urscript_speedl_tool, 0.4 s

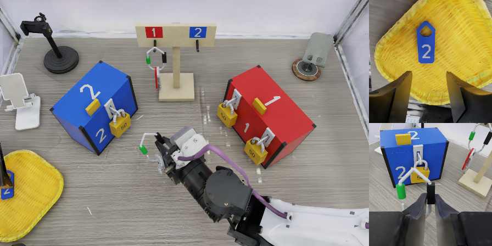R -36 535 245, -63 1 78, 77 -8 63, 10. L -439 654 185, -7 96 28, 96 -1 28, 51. Camera 720, 2 88 48, 100 -2 0

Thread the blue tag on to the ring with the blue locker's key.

speedl(in_tool([0.000, 0.000, 0.000, 0.00, 0.00, 0.00]), a=5) # right
rq_move(255) # right
speedl(in_tool([-0.002, 0.001, 0.001, 0.00, 0.00, 0.00]), a=5) # left
rq_move(103) # left
